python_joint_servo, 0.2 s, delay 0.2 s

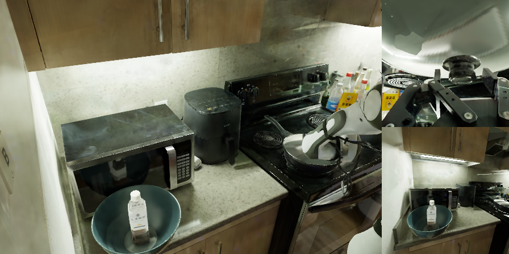R joints -50 19 2 -130 0 193 1, 470 -520 168, 47 -51 -72, 74 67 0, 66. Camera 45 566 827, 67 -55 -50, -63 -77 0
arm.servo_j([-0.864, 0.338, 0.027, -2.260, -0.001, 3.365, 0.009])
arm.gripper.move(0.066)

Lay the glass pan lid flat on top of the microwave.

arm.servo_j([-0.844, 0.335, 0.010, -2.266, 0.010, 3.366, 0.009])
arm.gripper.move(0.012)
